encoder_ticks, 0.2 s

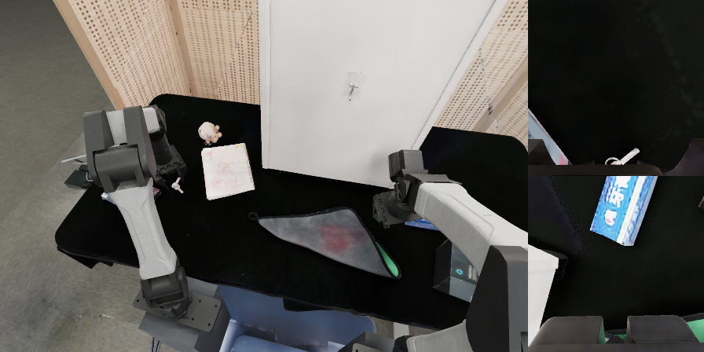R joints 14 88 57 -36 13 79, 329 -167 79, 42 -14 -90, -86 -39 -34, 0. L joints 30 118 81 -47 -3 -20, 318 421 13, 8 10 -99, 76 -65 0, 46. Camera -114 -3 725, 59 18 -78, 28 -96 -1
2205,3047,2694,1635,2200,2952,0,2384,3385,2969,1516,2019,1823,46

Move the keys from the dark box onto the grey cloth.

2205,3047,2694,1635,2200,2952,0,2385,3389,2971,1513,2016,1821,45
